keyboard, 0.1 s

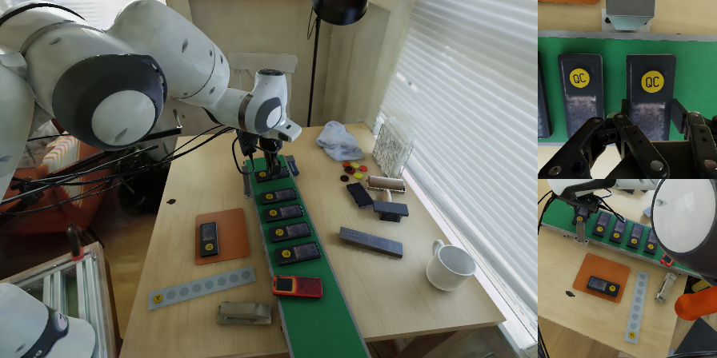R -3 593 674, 0 100 0, -24 0 97, 50. Camera 679, -1 68 74, 100 2 0

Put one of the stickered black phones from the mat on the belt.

> a1 f2 s2 x20
